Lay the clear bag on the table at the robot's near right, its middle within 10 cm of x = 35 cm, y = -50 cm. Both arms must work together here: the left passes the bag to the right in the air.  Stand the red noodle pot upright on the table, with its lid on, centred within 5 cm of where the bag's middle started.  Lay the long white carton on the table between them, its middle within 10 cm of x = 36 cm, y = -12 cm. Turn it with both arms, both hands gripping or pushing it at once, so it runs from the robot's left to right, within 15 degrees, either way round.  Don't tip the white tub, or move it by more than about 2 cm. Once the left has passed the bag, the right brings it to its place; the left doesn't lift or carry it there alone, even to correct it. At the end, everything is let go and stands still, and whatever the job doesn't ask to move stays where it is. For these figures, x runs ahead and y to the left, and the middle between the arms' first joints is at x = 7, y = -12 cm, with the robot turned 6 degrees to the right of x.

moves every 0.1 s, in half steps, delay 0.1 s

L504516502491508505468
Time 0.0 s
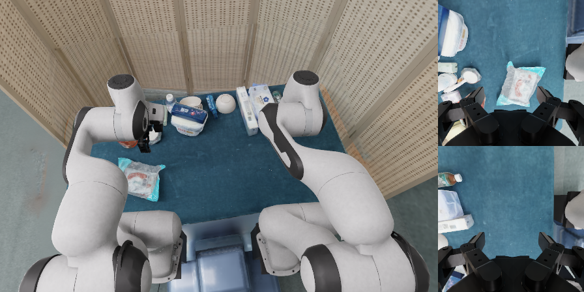C563 R560717369500600499505499400085e567632251 L434715365499600500506500400085e442631247

L508532506483514508468
L516552513472522514472
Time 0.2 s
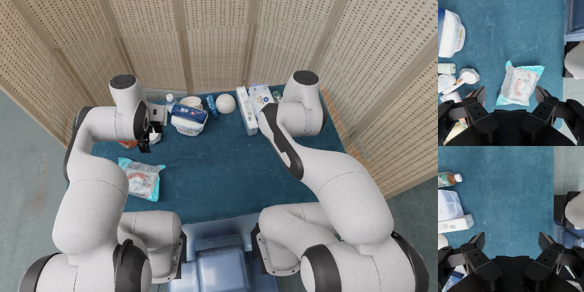C563 R560717369500600499505499400085e567632251 L435717364497600496502496400076e442630249

L516560518466528518482
L517564516463530521491
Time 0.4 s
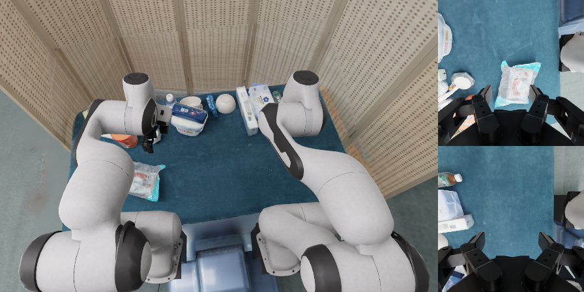C563 R560717369500600499505499400085e567632251 L436724365490599486494485401057e442627259

L516564518463532519500
L514562517463532519500
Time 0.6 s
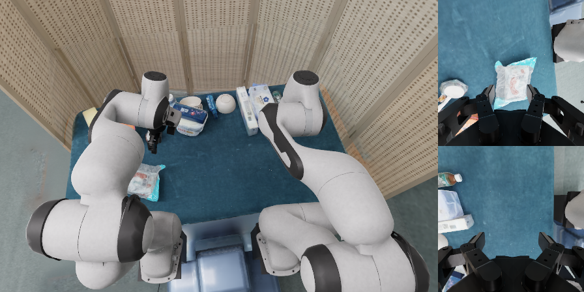C563 R560717369500600499505499400085e567632251 L438731367481595474484471406053e442624273

L516562518463530519500
L518564519463530519500
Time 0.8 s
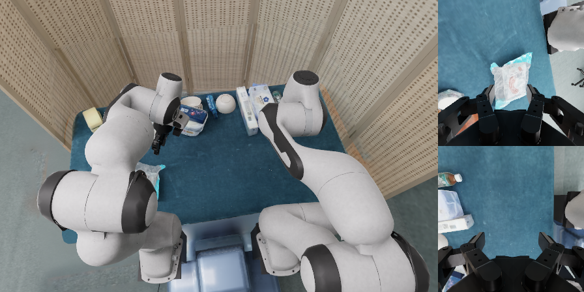C563 R560717369500600499505499400085e567632251 L440738368471589464475457413052e443624286

L516564518463530519500
L515564520465532520500
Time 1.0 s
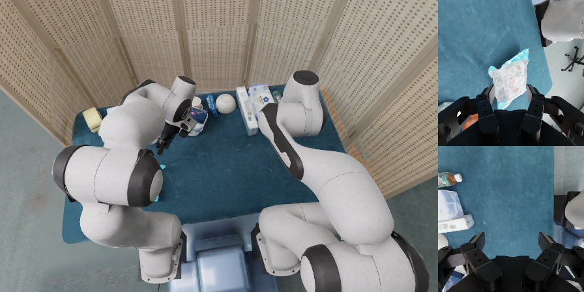C563 R560717369500600499505499400085e567632251 L442745369460581457469444423052e444626300

L515562520465532520500
L514564517465530520500
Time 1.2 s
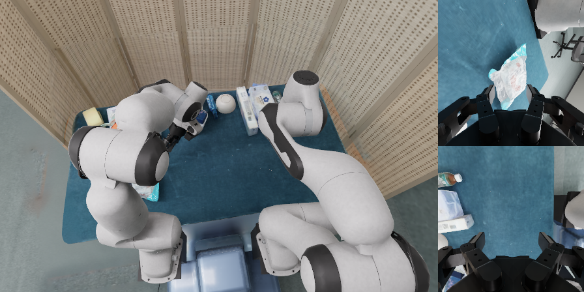C563 R560717369500600499505499400085e567632251 L443752370449572452465432435052e446630313

L511568516463530519500
L497570507469526517500
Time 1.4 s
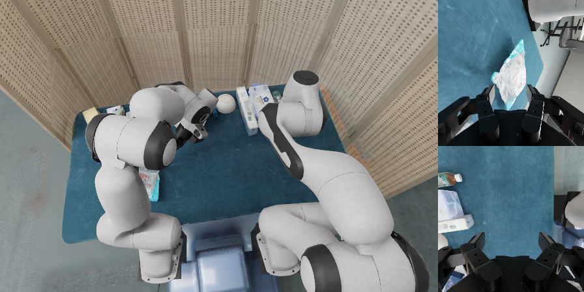C563 R560717369500600499505499400085e567632251 L444759371439561450463422449052e449636325

L486570498473524517500
L479554493480518511500
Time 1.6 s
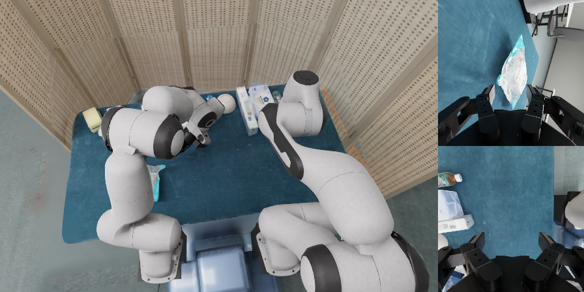C563 R560717369500600499505499400085e567632251 L444767371431551450464415462052e452643334

L483542495486512507500
L493516501495504502500
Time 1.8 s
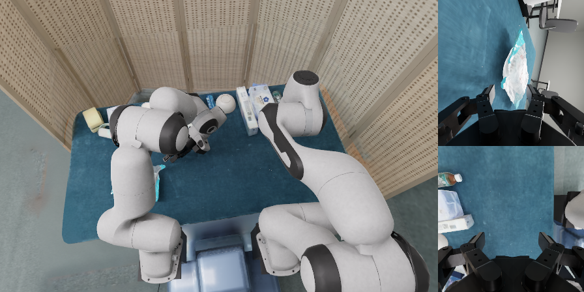C563 R560717369500600499505499400085e567632251 L442772370426545451465411470052e454648339

L497502503
L501496503
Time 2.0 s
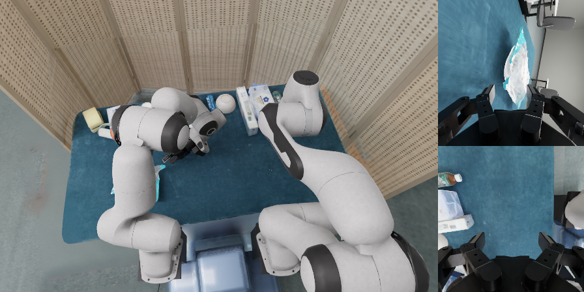C563 R560717369500600499505499400085e567632251 L441774370425544451466410472052e454649340

hold
hold
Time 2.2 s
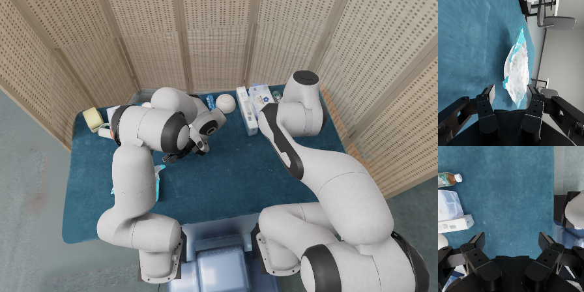C563 R560717369500600499505499400085e567632251 L441774370425544451466410472052e454649340

hold
L486520487
L471540477
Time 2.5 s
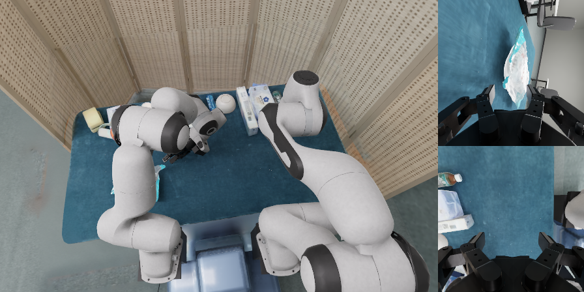C563 R560717369500600499505499400085e567632251 L441774370425544451466410472052e454649340

L456550470
L454542471
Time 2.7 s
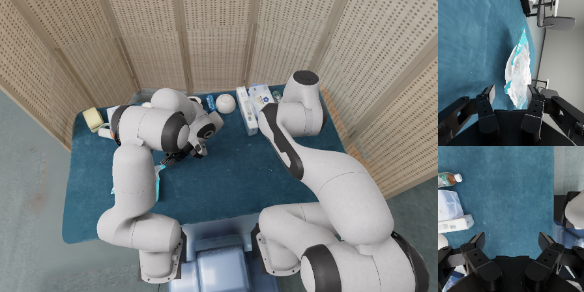C563 R560717369500600499505499400085e567632251 L437778367425544450466410472052e453650341

L463520480
L472510484
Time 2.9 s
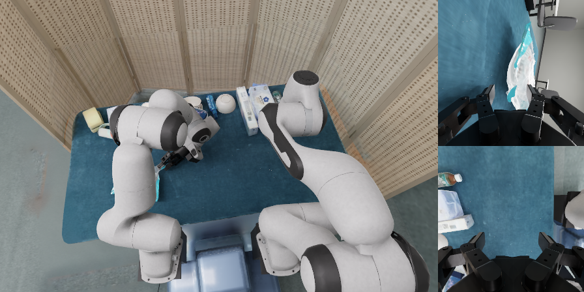C563 R560717369500600499505499400085e567632251 L432782364425544450466410472052e452651342

L482502490
L485502494
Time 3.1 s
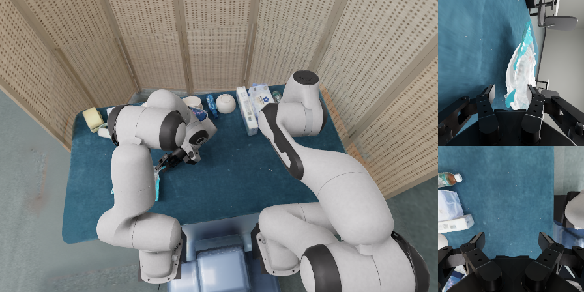C563 R560717369500600499505499400085e567632251 L430782362425544450466410472052e451650341

L487504494500502500460
L489504495500502500460
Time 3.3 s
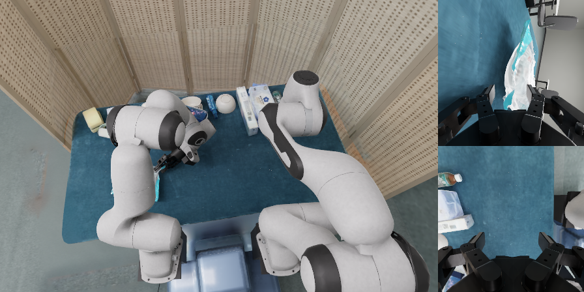C563 R560717369500600499505499400085e567632251 L429783361425544450466410472050e451650341

L494504498500500500460
L499502502503500499461
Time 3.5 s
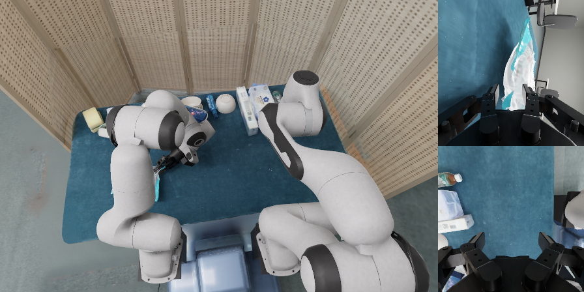C563 R560717369500600499505499400085e567632251 L428783361424543451466410473034e450650341

L499506502503500499470
L501506503501500498472
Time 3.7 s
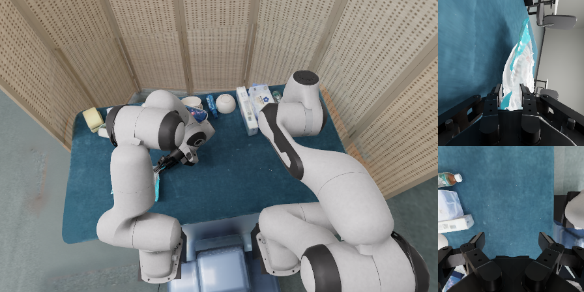C563 R560717369500600499505499400085e567632251 L428782361424543451466410473029e450650341

L501506503501500498472
L501506503501500498472
L501506503
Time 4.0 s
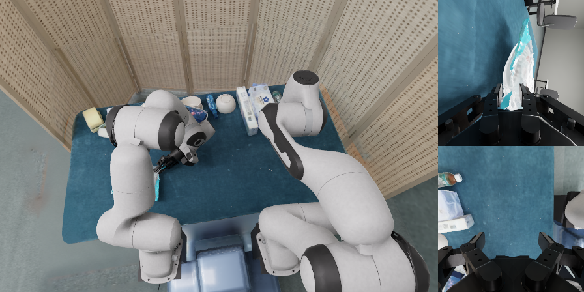C563 R560717369500600499505499400085e567632251 L428782361425543451466410472029e450649341

L500504500
L500504500
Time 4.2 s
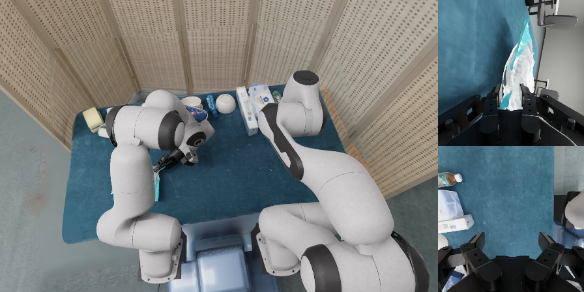C563 R560717369500600499505499400085e567632251 L428783361425544451466410472029e450649341

hold
hold
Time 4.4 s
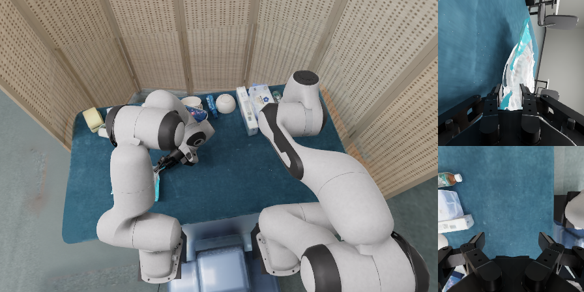C563 R560717369500600499505499400085e567632251 L428783361425544451466410472029e450650341

hold
hold
R488506502492506508479 L509470499494500508490
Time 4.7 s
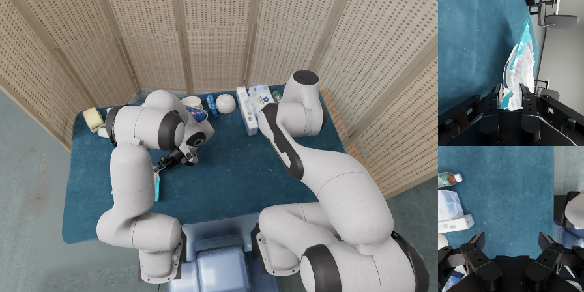C563 R560717369500600499505499400085e567632252 L428783361425544451466410472029e450650341

R478512506487514516479 L520440498488500519490
R464520513478520525482 L536408498483494525490
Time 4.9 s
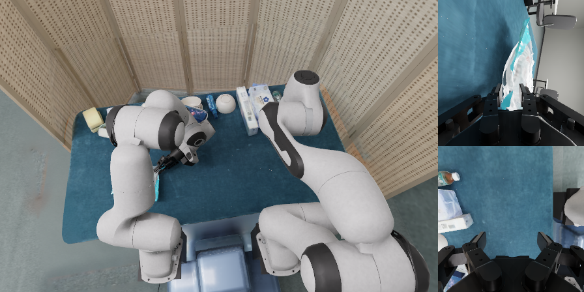C563 R559718369497600497502497400077e567631254 L428780361423541450468409474027e451650341

R456522516474524530491 L543400501483488525475
R451524514471526533500 L538420508487470514476
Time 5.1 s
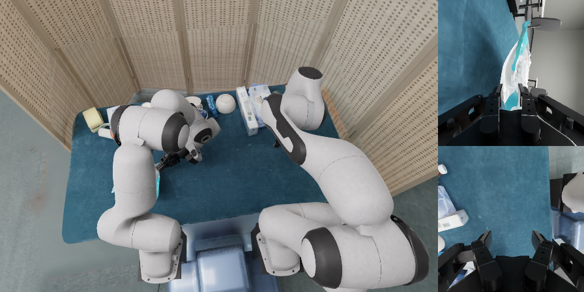C563 R555720370486598489494488401064e567628261 L433772361421531447477405479025e454650341

R452522516472526534500 L536444513494456504476
R451522514472526534500 L534462517499450497490
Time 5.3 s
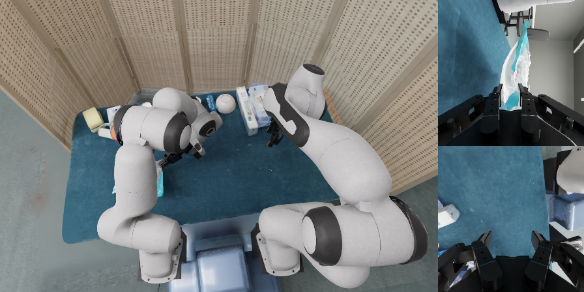C563 R550723371473594481487476404063e568626269 L437765362428527437482404479024e454651341

R451524514471528533500 L535464515497450497490
R450524515471528533500 L542466514499450497490
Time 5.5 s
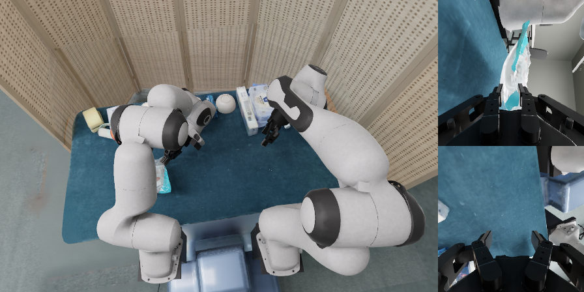C563 R545725372459588475480465409063e568624277 L440763364441529424484404475024e452653343

R451524518472526534500 L540466517497450497490
R452522516472526534500 L539466517498452495490
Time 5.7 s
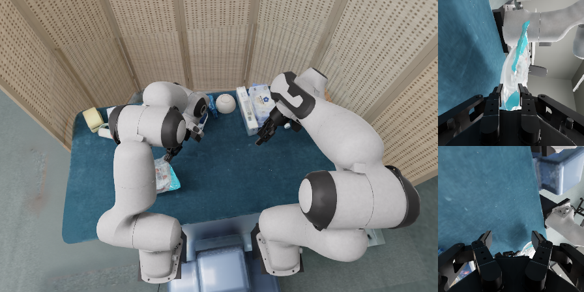C563 R539728374446579471476452415063e568624285 L444761366457530415487405472024e449654345

R452522514472526534500 L539464517499452493490
R453522517472528534500 L541464516499452493490
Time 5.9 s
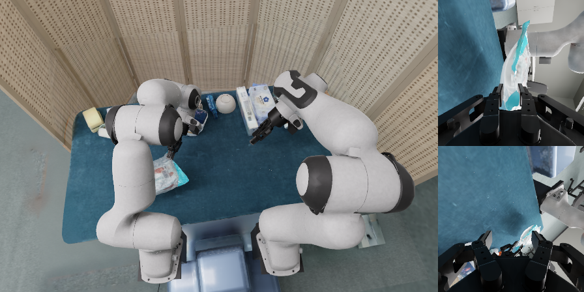C563 R534730375434568469474441424063e568624293 L447759368473532409490405470024e446656347

R453524519472528534500 L541464516498450495490
R453524519474526535500 L541464516498452495490
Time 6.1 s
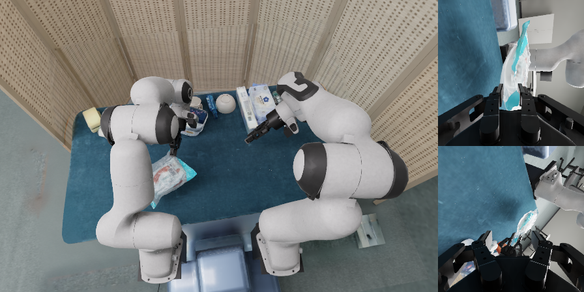C563 R529732377423556470475430433063e568624301 L451756371491533406494406467024e443656347

R452524516474526535500 L541466516499452493490
R453524517472528534500 L541462516499452493490
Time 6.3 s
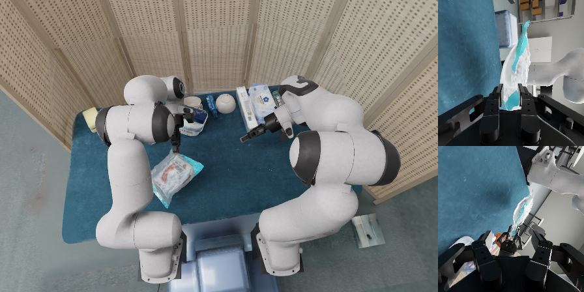C563 R524735378414543474478421443063e567626308 L454754373509534406498406466024e440655347

R453524517472528534500 L541462516501452492490
R454522515477524529500 L540464513501452492490
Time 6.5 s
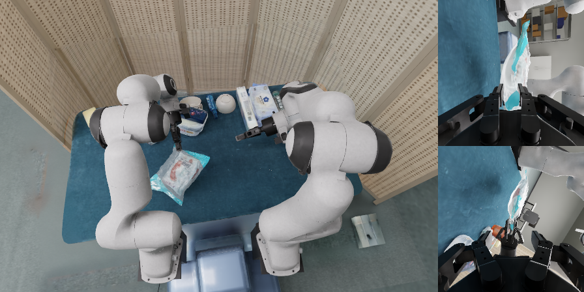C563 R519737380407529479483413455063e567628316 L458752375527534410502406465024e437654346

R451520512480520526500 L542464514499452493490
R450512505489512515500 L537466510499460493490
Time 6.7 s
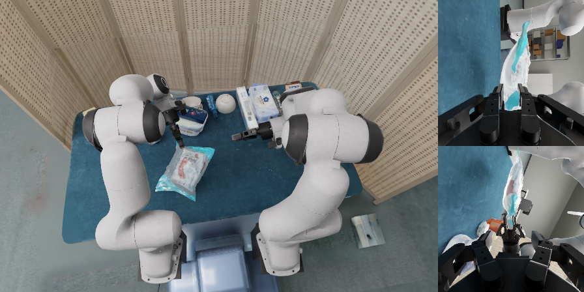C563 R515740381403517485489408464063e566631322 L462749378543534417506407465024e434651343

R452510499497506507500 L533470510501466494490
R471504501 L529474504500476496490
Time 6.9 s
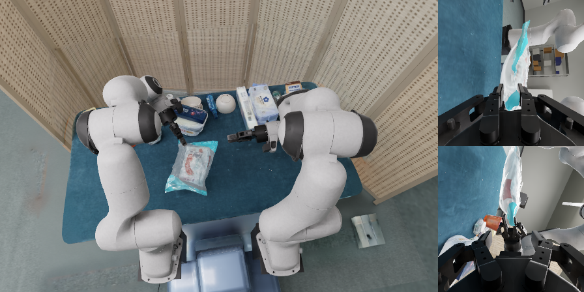C563 R510741382401512488492406467063e564632325 L464748380556533424509407466024e433649341

R491500501 L522478501500482496490
R506500502 L512484498500494496490
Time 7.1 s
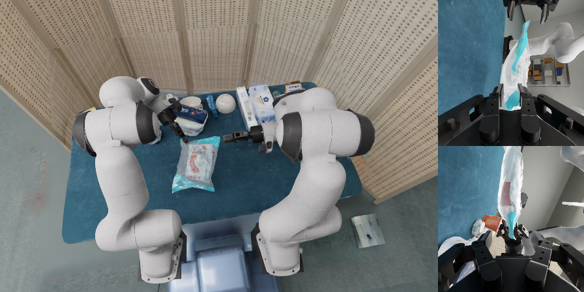C563 R507741381401512489492406467063e564632325 L466746381562533429511407466023e432647339

L510484498
L507484494
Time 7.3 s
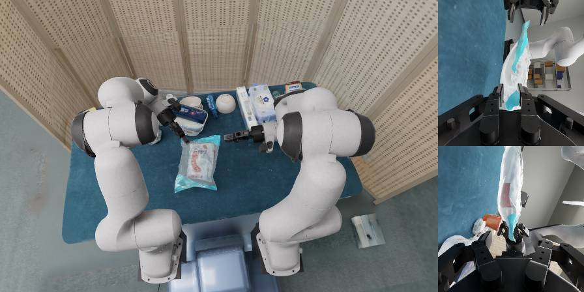C563 R508741382401512489492406467063e564632325 L467747381564534431512407466023e432646338

L507484494
L507484494
L507484494
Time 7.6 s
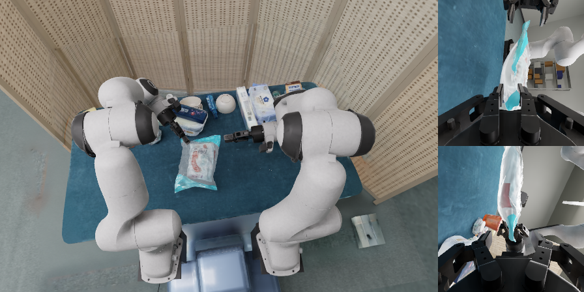C563 R507741382401512489492406467063e564632325 L467746381564533431511407466023e432646338

L505488498
L503494499
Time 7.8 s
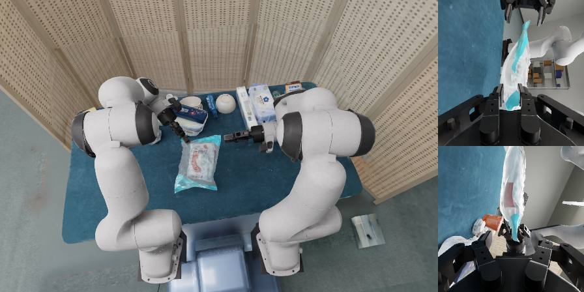C563 R507741382401512489492406467063e564632325 L467745380564533430511407466023e432646338

hold
hold
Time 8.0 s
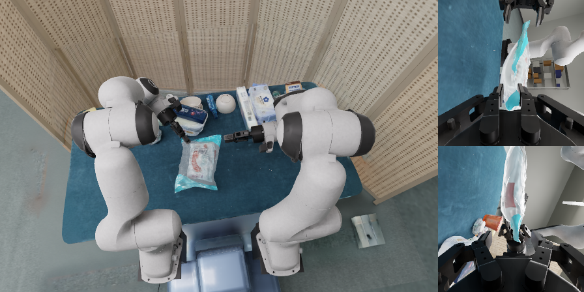C563 R507741382401512489492406467063e564632325 L468745380564532430510406466023e432646338

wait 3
R475494493502502494500
R451486488503504488500
R439490489503504488500
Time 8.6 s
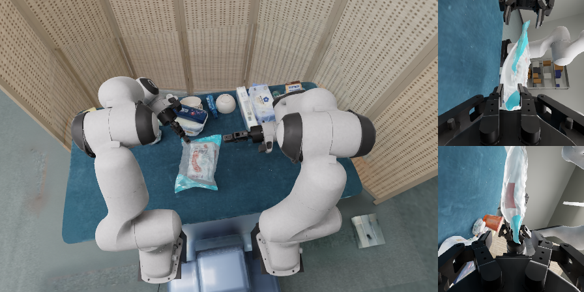C563 R505741381402514490490406466063e563631323 L468744380564532430510406466023e432646338

R452498495500504496500
R474510504
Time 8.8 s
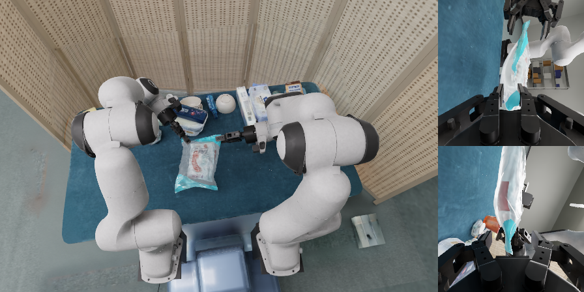C563 R498739379402518490486407465063e562629318 L468744380564532430510406466023e432646338

R482510501
R486502503503500499460
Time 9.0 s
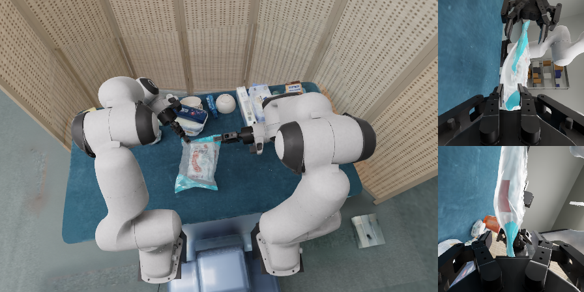C563 R496740379402517491487407466063e561629318 L468744380564532430510406466023e432646338

R488502503501500498460
R494502504500502500460
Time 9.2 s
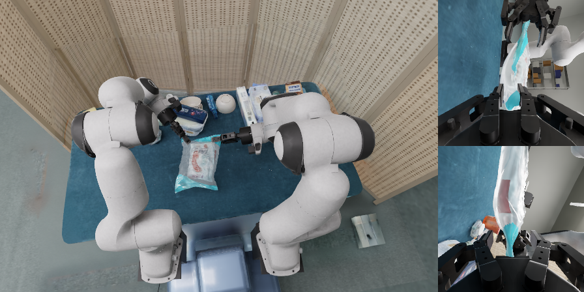C563 R495740379402518491486407465055e560629319 L468744380564532430510406466023e432646338

R497502503500502500460
R499502502500502500460
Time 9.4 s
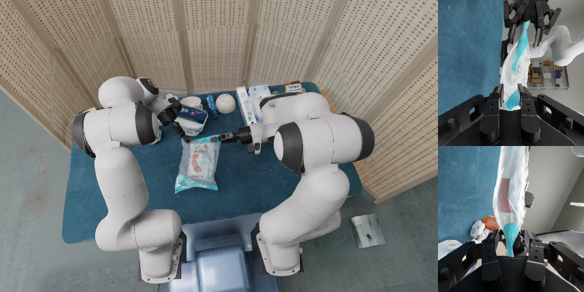C563 R494740379402518491486407465038e560629318 L468744380564532430510406466023e432646338

R497500501499500502466
R497498501499500502475
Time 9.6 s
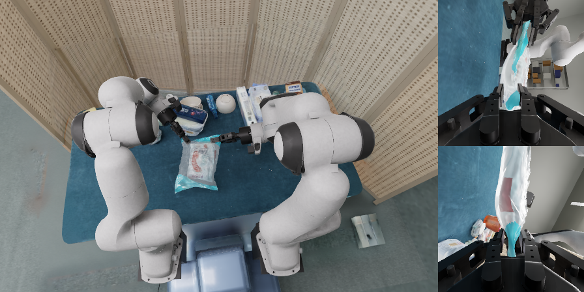C563 R494741379402518492486407465024e560629319 L468744380564532430510406467023e432646338

R497500501500500500478
R498500499500500500479
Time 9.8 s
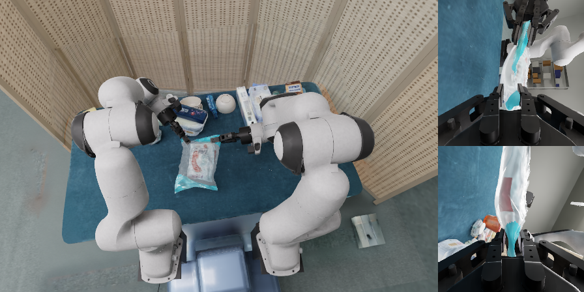C563 R494741380402518492486407465021e560629319 L468744380564532430510406466023e432646338

R498500499500500500479
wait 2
L499500502500500500540
L498500504500500500540
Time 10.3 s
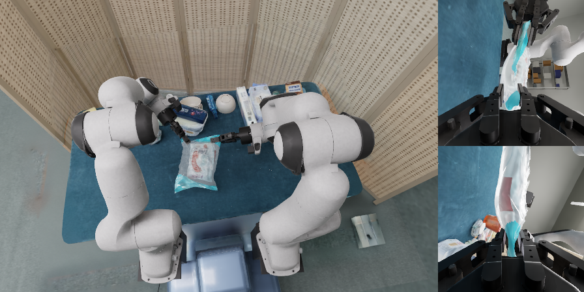C563 R494741380402518492486407465021e560629319 L468744380564532430510406466024e432646338

L482490523500498500540
L461482540498500499535
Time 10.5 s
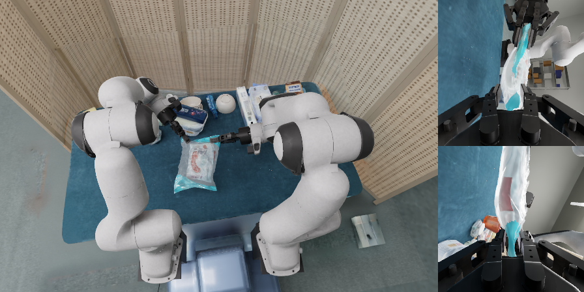C563 R494741379402518491486407465021e560629319 L467744381564533431511407466038e432646338

R536508511498498499490 L435490535506492502540
R565516515496494498490 L424508520512486507534
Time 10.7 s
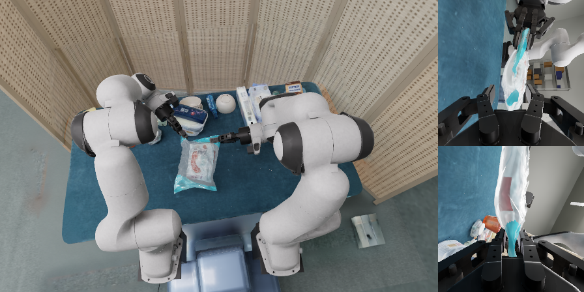C563 R495741379402518491486407465020e561630319 L463742386565534432512407465056e431647339

R602526522494490498490 L421530486525476513525
R612530522494490498490 L424542465530472515516
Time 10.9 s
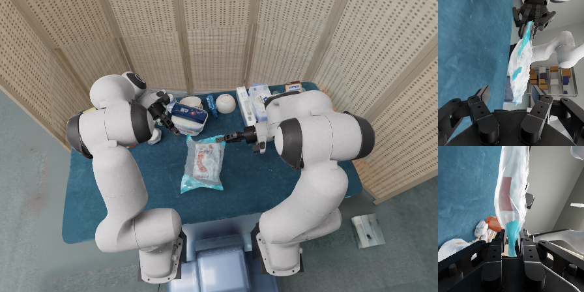C563 R503743381402519489486407466020e562631322 L455744388568540439518410460074e428645336

R615530521494488498490 L424552454534470517507
R615530521494488499490 L427552458535470515500
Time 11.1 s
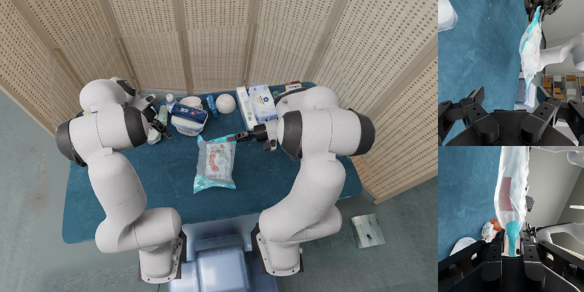C563 R515746383403519486486406468020e565634328 L446749385571552453528417452085e427639329

R614530523494486498490 L428552465535470515500
R614532523494486498490 L429550463533468514500
